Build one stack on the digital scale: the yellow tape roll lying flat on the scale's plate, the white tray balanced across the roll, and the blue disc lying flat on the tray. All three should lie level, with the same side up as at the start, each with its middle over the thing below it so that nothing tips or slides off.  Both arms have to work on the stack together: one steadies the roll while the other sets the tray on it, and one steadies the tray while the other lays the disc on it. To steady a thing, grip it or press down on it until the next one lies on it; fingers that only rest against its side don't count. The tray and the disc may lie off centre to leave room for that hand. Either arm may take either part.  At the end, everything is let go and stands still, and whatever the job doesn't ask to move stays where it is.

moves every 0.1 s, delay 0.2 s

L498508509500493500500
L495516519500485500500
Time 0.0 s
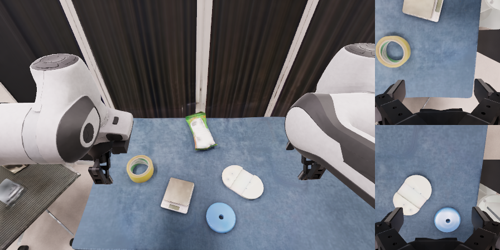C549 R571630326501600499504499400085e573547208 L446632325499600500501500400085e447547208

L492527530500476500493
L489538538498471499493
L489545543497468499486
L490548546496466498492
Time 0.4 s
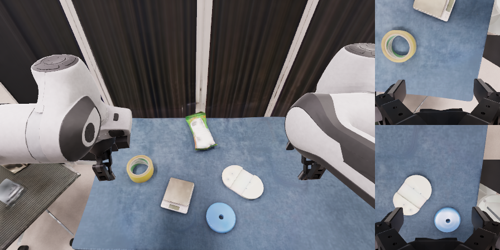C549 R571630326501600499504499400085e573547208 L444636331498600503519504402078e448545213

L492547547497466498485
L493547547497465497492
L494547546498465497485
L494547545498465497492
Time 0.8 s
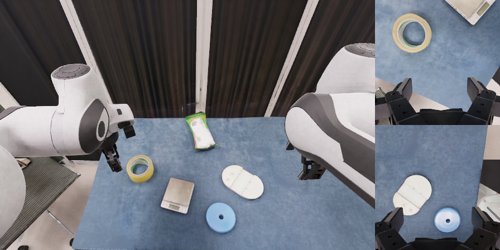C549 R571630326501600499504499400085e573547208 L440648343497600502550503414062e449540231

L494548543498465497485
L494549542498466497492
L494552539498466497494
L494554538499466498500
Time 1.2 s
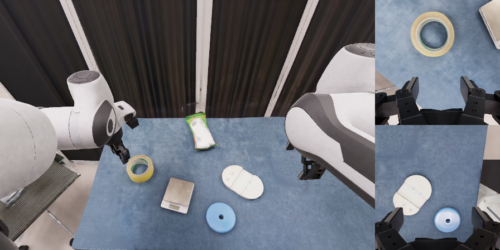C549 R571630326501600499504499400085e573547208 L438660354498600501577502437046e447540250

L494556533499468498500
L495557529499471499500
L495550521498480500500
L495543515498489500500
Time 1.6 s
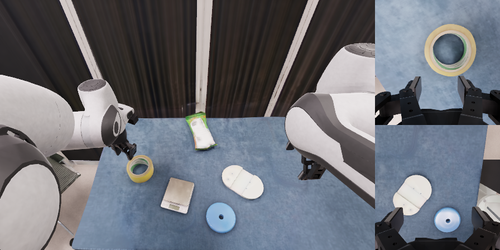C549 R571630326501600499504499400085e573547208 L437675363500600501594500466046e444543266

L495528510499495501500
L495516507
L495508505
L495504504
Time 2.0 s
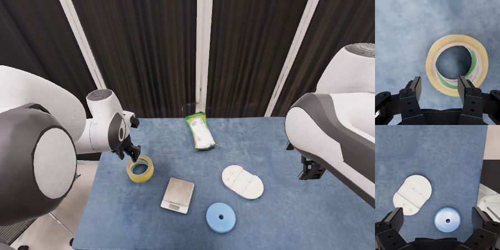C549 R571630326501600499504499400085e573547208 L437685366501600500597499474046e443546276

L495503503
L496504502
L497504501
L499505501
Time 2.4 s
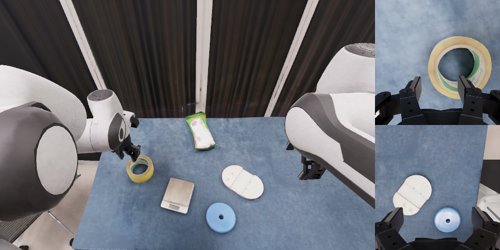C549 R571630326501600499504499400085e573547208 L436684366500600500597500475046e442547277

L499504501
L500502501
hold
hold
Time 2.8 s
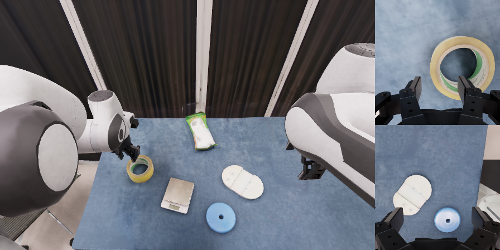C549 R571630326501600499504499400085e573547208 L436686366500600500597500475046e442547278

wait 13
L499504501
L498509503
L497516504
L496523505
L496529506
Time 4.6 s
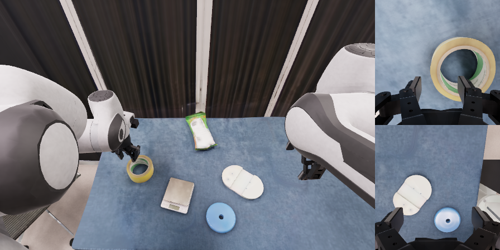C549 R571630326501600499504499400085e573547208 L436686367500600500597500475046e442548279

L496533506
L496532506
L497530507
L497526507
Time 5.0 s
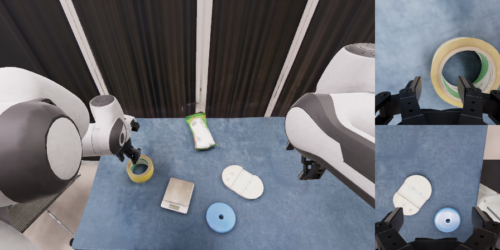C549 R571630326501600499504499400085e573547208 L435692367500600500597500474046e441550283

L497523508
L498517507
L498512507
L498508506
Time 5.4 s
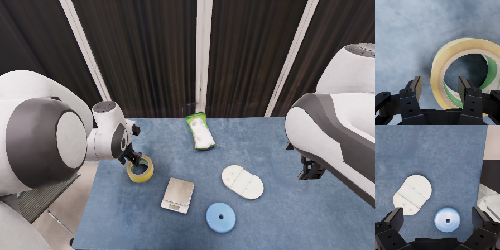C549 R571630326501600499504499400085e573547208 L435698367500600500597500474046e440552287

L498506506
L498506505
L498506505
L499506504
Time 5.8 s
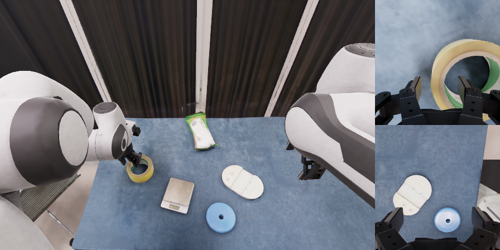C549 R571630326501600499504499400085e573547208 L435698367500600500597500475046e440553288

L500505503
L501504502
L501502502
hold
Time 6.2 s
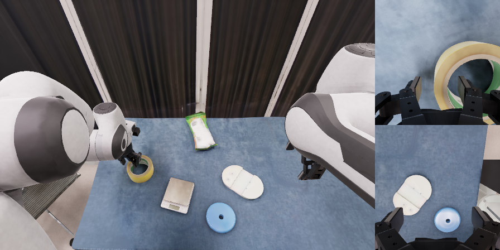C549 R571630326501600499504499400085e573547208 L434700368500600500597500475046e440554289

hold
L500498499
L500498498
L500498498
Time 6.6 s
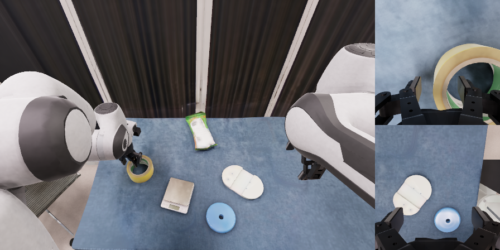C549 R571630326501600499504499400085e573547208 L434700369500600500597500475046e440554290

L500498498
L500498498
L500498498
L500498498
L500498498
L500498498
L500498498
L500498498
L500498498
L500498498
L500498498500500500460
L500498498500500500460
L500499498500500500460
L500499499500500500472
L500500500500500500483
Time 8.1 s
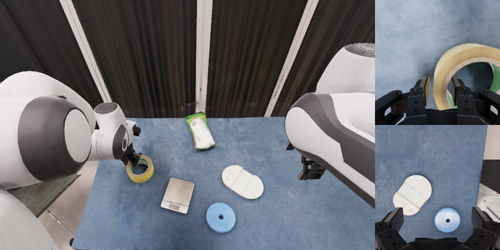C549 R571630326501600499504499400085e573547208 L434700369500600500597500475017e440554289

L500500501500500500483
L500500501500500500483
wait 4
R495508506500496500500 L500498501
R489515512500492500500 L500497501
R480528522500486500500 L502487500
R472541529499481500500 L505476498
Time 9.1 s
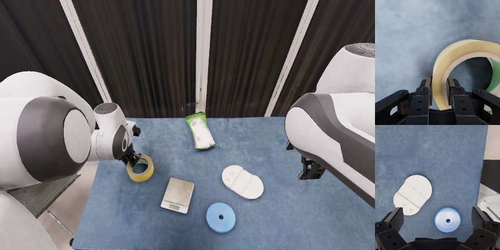C549 R571630327501600501505501400085e573546210 L434700368500600500597500475017e440553289

R467553535497477500495 L517465490
R465560538496475500495 L530457483
R465564539496474500493 L548459472
R465565540496473500500 L560463464
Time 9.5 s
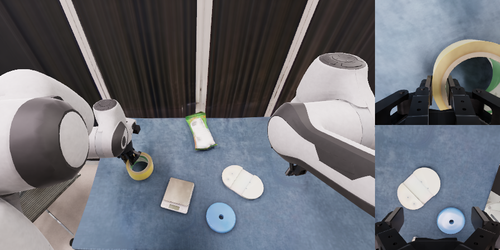C549 R563641335501600503525502403080e574543220 L436694368499600500597501475017e442550284

R466564540497473500495 L566473459
R467563540497473500500 L568481456
R468564539497473500495 L567491456
R469566538497473500500 L565498458
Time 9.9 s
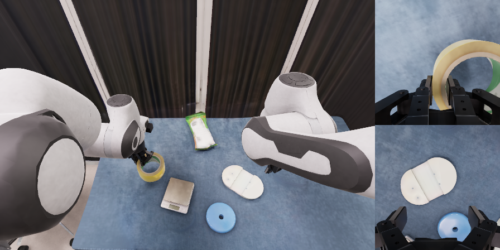C549 R554658345501600503550502414075e572539241 L454684358498600500597502474017e447545272

R472569535497474500500 L558507464
R474571532497474500500 L551513470500499497490
R479568526498478500500 L536517480501498497490
R483564522498482500500 L524519488500498497490
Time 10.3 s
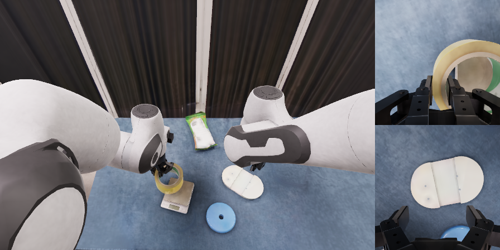C549 R546676354500600502571501430072e567542263 L472685346497600499596503473017e451542266

R489552516498489500500 L513515496500498497490
R493542511499494500500 L508512501500499497490
R496526509499496500500 L506509504
R497515506 L506508505
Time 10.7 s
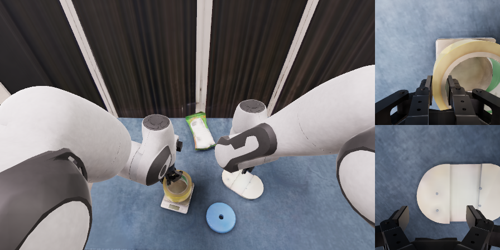C549 R543692358500600500580500440072e564547278 L476688342498600500596502474017e453542266

R497508505 L506507504
R498505505 L506507504
R498505504 L505506504
R498505503 L505505503
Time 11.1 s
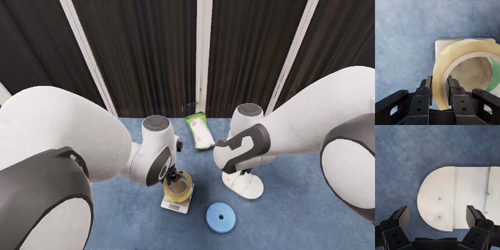C549 R543694359500600500580500441072e563549282 L476689342498600500596502474017e453543267

R498506502 L504503503
R499506502 L503500503
R499505502 L502498503
R500503501 L500498502
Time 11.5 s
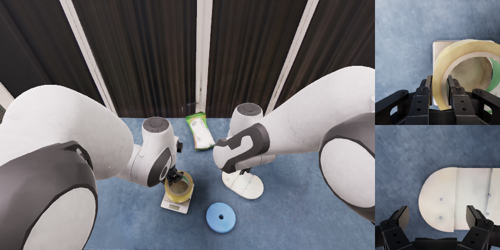C549 R542695359500600500581500442072e563549283 L477691343500600500597500475017e453543269

R500500501 L499498500
L498499499
R500498500 L498499498
R500498499 L498499498
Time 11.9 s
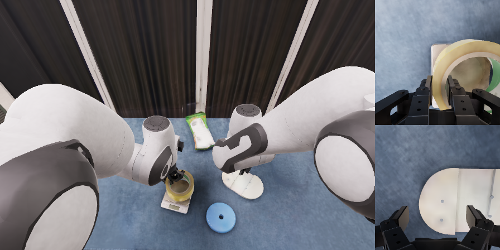C549 R542696360500600499581500442072e562550284 L478690344500600500597500474017e453543269

R501498499 L499499498
R501498499 L499499498
R501498499 L499499498
R501498499 L499499498
R501498499
R501498499
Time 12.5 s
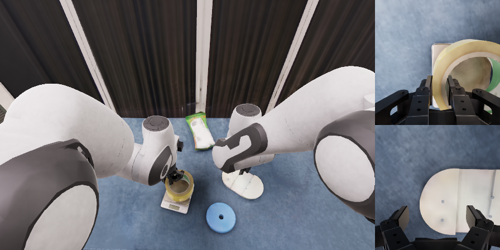C549 R542696360500600499581500442072e562550284 L478690343500600500597500474017e453543269

R501498499
R501498499
R501498499
R501498499
R501498499
R501505499501501500500 L500504500
R501511499501502500500 L499509501
R501518499 L499512501
R501524498500503500500 L499516501
R501527499499504500500 L499518502
R501528500499504499500 L500519503
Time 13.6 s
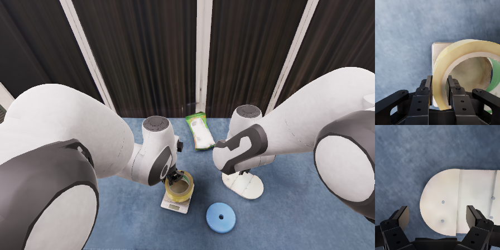C549 R542697360499600501582501442072e562550285 L477691343500600499597500474017e453544270

R500526502499504499500 L499516504
R500523503499503499500 L499513504
R499518504 L498510505
R499514505 L498508505
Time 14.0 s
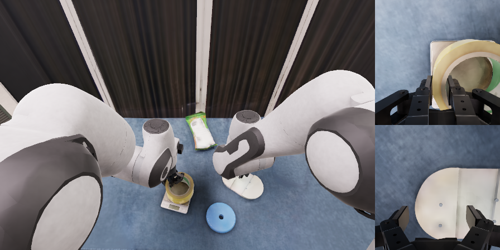C549 R542702359500600500581500442072e562552287 L478693342501600498597499475017e453544271

R499511506 L498508506
R499510506 L498508506
R499510505 L499508504
R499508504 L500507503
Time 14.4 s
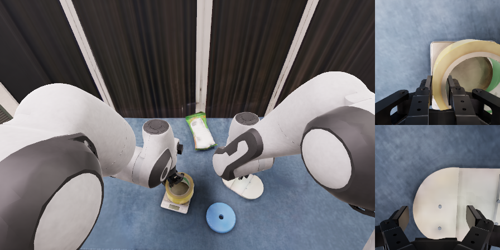C549 R542704359500600500581500441072e561553289 L477694343501600499597499474017e453545272

R499505502 L502504502
L502501502
L502500502
R501497499 L502500502
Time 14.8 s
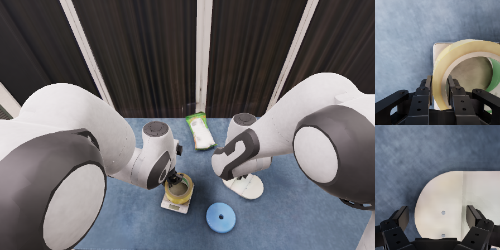C549 R542706360500600499580499440072e560555291 L477696343500600500597500474017e453545274

R501497499 L502500502
R501497499 L502500502
R501497498
R500497498
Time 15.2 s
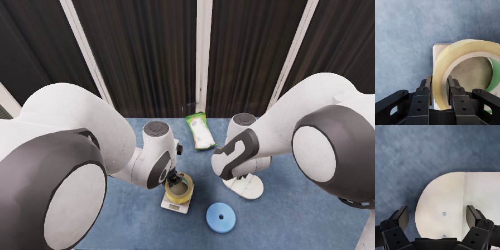C549 R542706360500600500580499440072e560555292 L477696344500600500597500475017e453545274

R501497498
R501497498
R501497498
R501497498
R500497498
R501497498
R501498498
R501499497
